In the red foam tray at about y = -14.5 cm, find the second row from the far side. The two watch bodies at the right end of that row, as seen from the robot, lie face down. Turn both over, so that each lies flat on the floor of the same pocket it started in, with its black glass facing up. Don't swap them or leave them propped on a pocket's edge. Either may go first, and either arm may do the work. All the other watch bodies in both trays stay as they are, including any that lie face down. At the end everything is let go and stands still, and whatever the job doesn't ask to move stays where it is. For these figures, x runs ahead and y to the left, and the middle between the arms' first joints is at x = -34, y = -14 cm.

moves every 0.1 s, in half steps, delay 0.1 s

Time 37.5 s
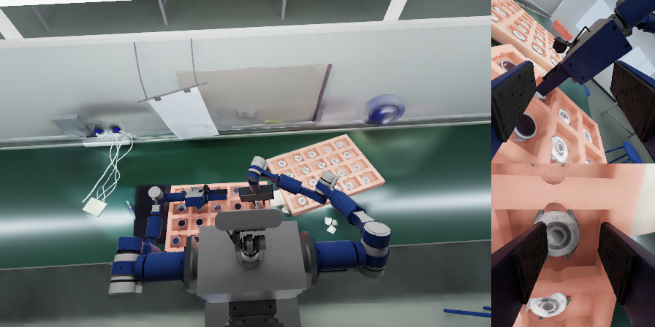C558 R511810383511599507599488505043e571741365 L472783384600500506504430429060e401781308

R494496500499500508500
R494496500499500508500
R492498499499500508500 L504500500
R492500499499500508500 L504500498
R492500499499500508500 L504500498
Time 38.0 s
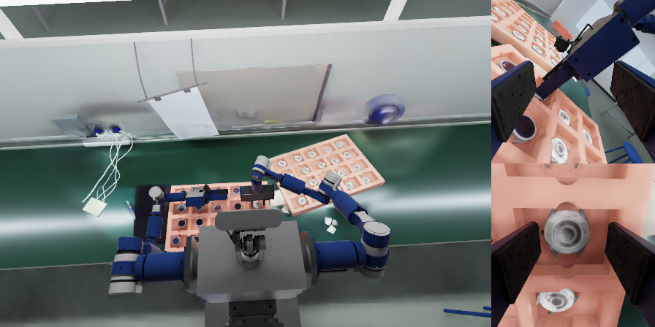C558 R509809383504600506600496505051e575742365 L473783384600500506504430429060e401781308

R496500500500500506500
hold
hold
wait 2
R498508500
R500514498
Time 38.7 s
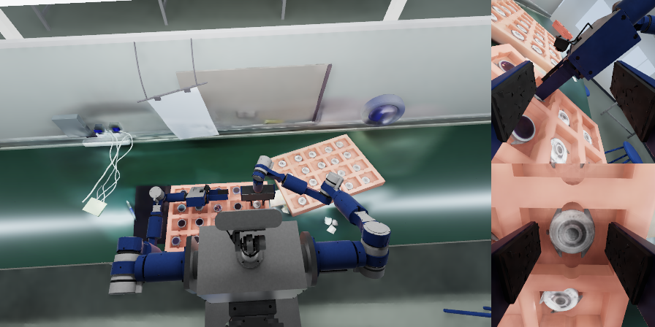C558 R508809383500600506600499505051e576743365 L473783384600500506504430429060e402781308

R500516498
R500516500
R500514502
R500514502
R500510500
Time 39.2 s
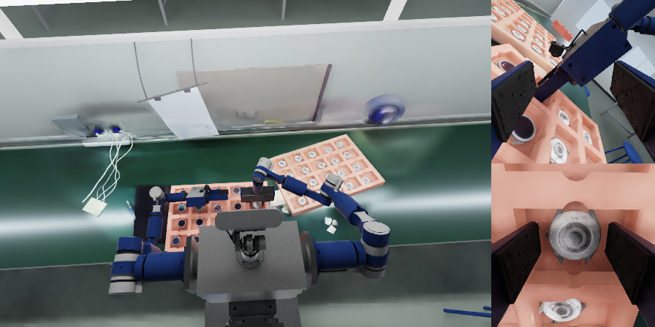C558 R507813383500600506600500505051e577745364 L473783384600500506504430429060e402781308

R500504500
R500500500500502500476
R500500500500502500476
R500500500500500500487
R500500500500500500487
